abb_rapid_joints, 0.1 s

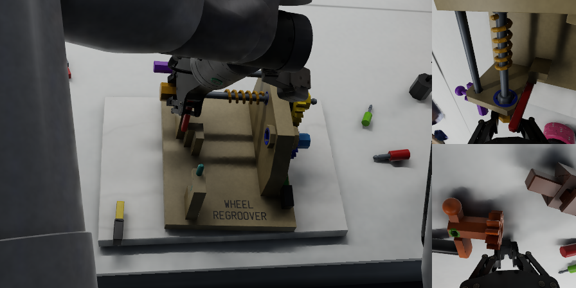R joints 79 65 -106 -82 -67 -44 21, 464 -409 17, 27 0 -96, 0 100 0, 14. L joints -113 6 132 -89 -73 57 -11, 511 74 128, 44 17 -88, -90 5 -44, 24. Camera 2 203 750, 55 -23 -81, -12 -97 19
T_ROB_R: MoveAbsJ [79.5,65.5,-106.2,-81.9,-67.2,-43.9,20.8], vmax, fine, tool0;
T_ROB_R: g_MoveTo 14.4;
T_ROB_L: MoveAbsJ [-113.3,6.1,131.8,-88.7,-73.0,57.3,-11.2], vmax, fine, tool0;
T_ROB_L: g_MoveTo 23.8;

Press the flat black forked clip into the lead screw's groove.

T_ROB_R: MoveAbsJ [79.5,65.4,-106.2,-82.0,-67.1,-43.9,21.0], vmax, fine, tool0;
T_ROB_R: g_MoveTo 0.0;
T_ROB_L: g_MoveTo 0.0;
